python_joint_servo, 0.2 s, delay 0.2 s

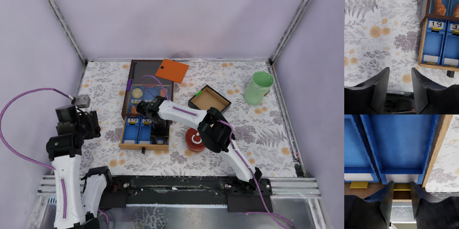R joints 58 133 112 -71 -3 60, 192 78 56, -5 1 -100, -4 -100 0, 30. L joints 11 40 53 -59 5 4, 184 335 220, 71 6 -71, 10 -100 1, 38. Camera -174 -3 966, 49 3 -87, 1 -100 -2
right.servo_j([1.006, 2.320, 1.959, -1.237, -0.050, 1.053])
right.gripper.move(0.030)
left.servo_j([0.195, 0.695, 0.930, -1.030, 0.092, 0.067])
left.gripper.move(0.038)

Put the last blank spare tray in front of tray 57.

right.servo_j([1.008, 2.334, 1.959, -1.241, -0.070, 1.032])
right.gripper.move(0.024)
